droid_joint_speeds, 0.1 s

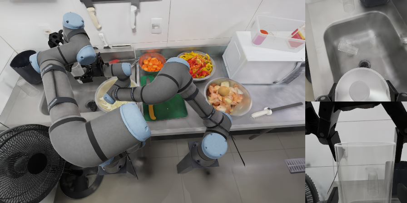R joints -32 -139 -77 36 122 0, 452 459 318, 0 100 0, 100 0 0, 88. L joints -64 -78 -103 -69 111 -46, 450 455 371, 12 46 -88, 97 -26 0, 73. Camera -169 39 978, 51 -2 -86, -6 -100 -1

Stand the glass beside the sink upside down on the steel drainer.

[0.00, 0.00, 0.00, 0.00, 0.00, 0.00, 0.00, 0.00, 0.00, 0.00, 0.00, 0.00, 0.00, 0.63]
